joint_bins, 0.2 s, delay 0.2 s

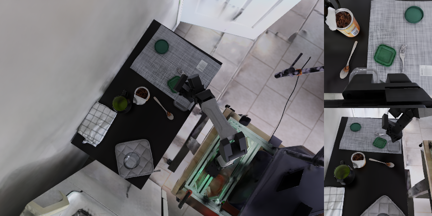R joints -31 113 83 -39 -16 -30, 368 -194 70, 43 5 -90, 4 -100 -4, 6. Camera 414 -2 1190, 3 -5 -100, -82 -58 0

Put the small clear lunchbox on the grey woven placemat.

123 134 132 130 128 126 0
